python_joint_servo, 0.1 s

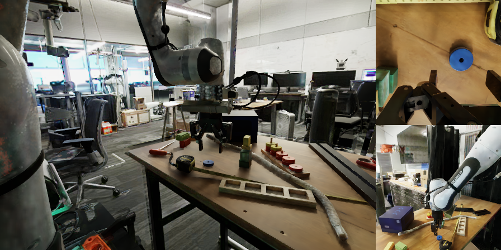R joints 5 12 9 -132 -3 144 -9, 511 131 51, -1 0 -100, -43 90 0, 63. Camera 46 -297 280, 64 74 -22, 75 -66 -3
arm.servo_j([0.082, 0.208, 0.164, -2.303, -0.057, 2.509, -0.149])
arm.gripper.move(0.063)

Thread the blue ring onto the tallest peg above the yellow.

arm.servo_j([0.080, 0.178, 0.168, -2.342, -0.040, 2.527, -0.140])
arm.gripper.move(0.062)
